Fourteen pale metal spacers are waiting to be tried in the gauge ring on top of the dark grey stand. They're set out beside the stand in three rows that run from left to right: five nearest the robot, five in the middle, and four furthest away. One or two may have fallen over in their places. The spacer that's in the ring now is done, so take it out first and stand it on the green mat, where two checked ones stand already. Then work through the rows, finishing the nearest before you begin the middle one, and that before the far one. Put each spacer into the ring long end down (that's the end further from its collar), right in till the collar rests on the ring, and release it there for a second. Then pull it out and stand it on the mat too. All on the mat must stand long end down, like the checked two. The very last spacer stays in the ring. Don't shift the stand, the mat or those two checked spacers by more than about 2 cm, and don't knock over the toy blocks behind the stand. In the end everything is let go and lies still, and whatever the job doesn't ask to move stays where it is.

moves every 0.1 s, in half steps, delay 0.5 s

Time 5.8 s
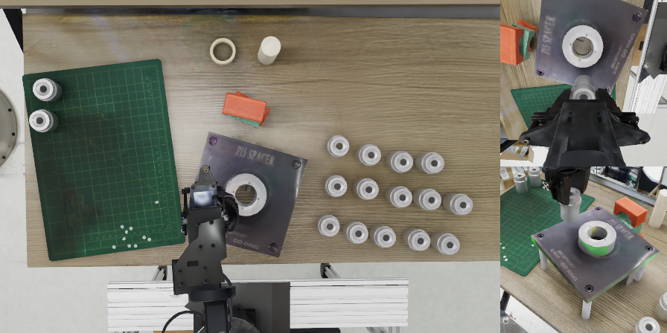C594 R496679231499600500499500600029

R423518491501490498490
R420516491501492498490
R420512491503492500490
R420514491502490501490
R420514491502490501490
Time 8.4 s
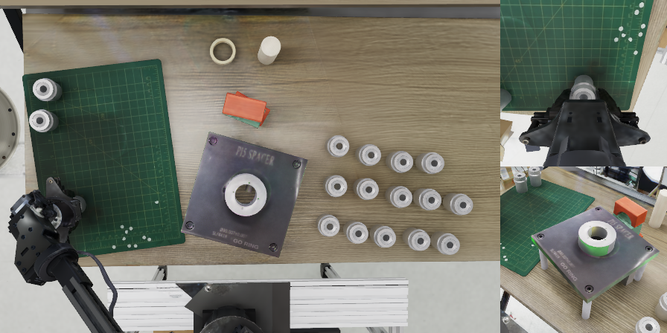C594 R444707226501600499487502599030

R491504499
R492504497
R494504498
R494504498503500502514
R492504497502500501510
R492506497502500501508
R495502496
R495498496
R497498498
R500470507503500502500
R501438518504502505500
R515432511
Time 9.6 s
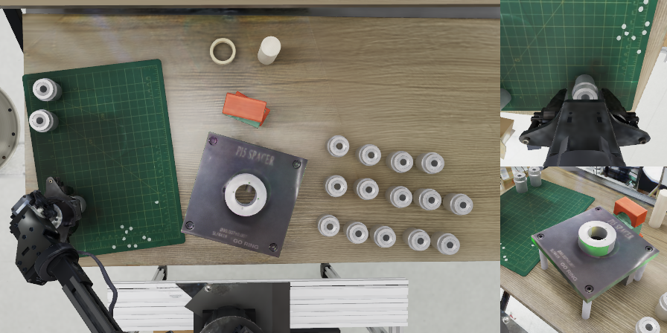C594 R443708226500600500487500599039

R526432509504502505500
R549452504502502504506
R568468502500502503506
R577478499
R580480496500506500500
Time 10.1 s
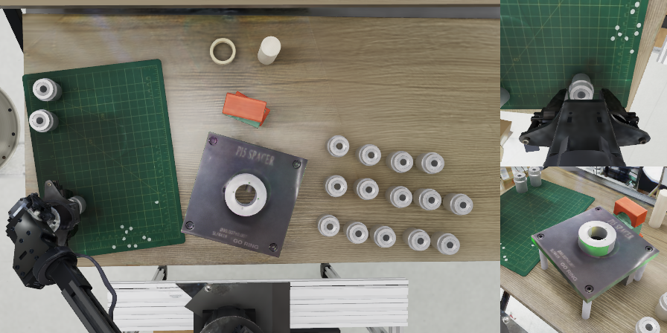C594 R444704225501600499487501599039

R581480497502506501500
R580480499
R580482496500506500500
R581482495500508500500
R581482495500506500500
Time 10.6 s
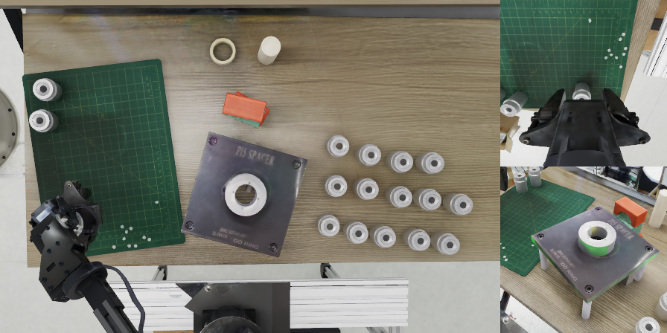C594 R455695226498600501488499599044

R582482496500506500500
R582482496502508501500
R582484496502508501500
R581484495500508500500
R580484492500510500500
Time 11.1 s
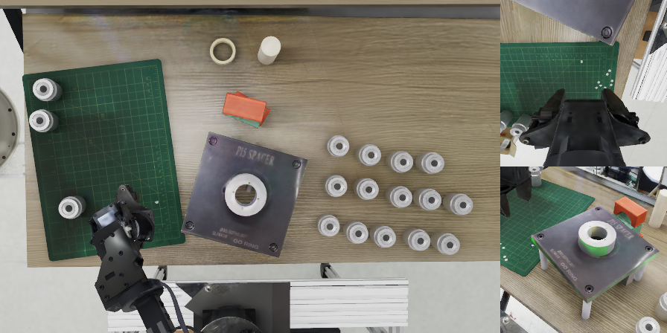C594 R473692225499600501489499599044

R581488490500508500500
R581490490500508500500
R581494490499510502500
R581496490499510502500
R583498489500510500500
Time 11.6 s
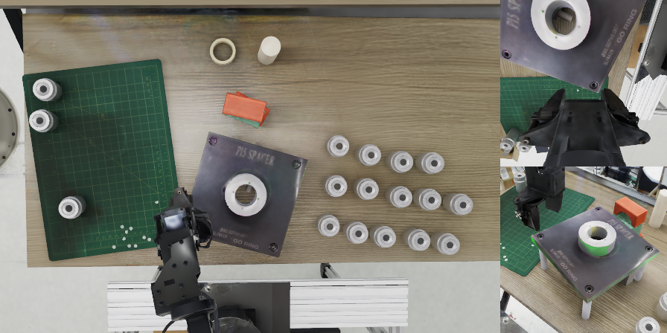C594 R491689224500600502491498600044

R581498487500510500500
R581502487497510500500
R583504489500510500500
R578518488499510502500
R575528488499508502500
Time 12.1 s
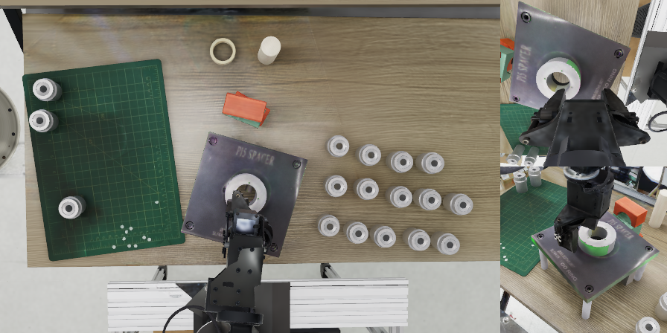C594 R510687223500600502493498600044

R575532493500508500500
R568530492500508500500
R546520494500506500500
R536520494
R534520498
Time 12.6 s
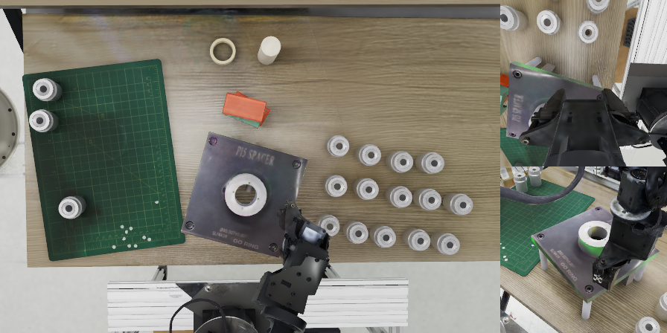C594 R527690219500600499496501600044

R532520496
R530518497500504500500
R524512498
R516510499
R510512500
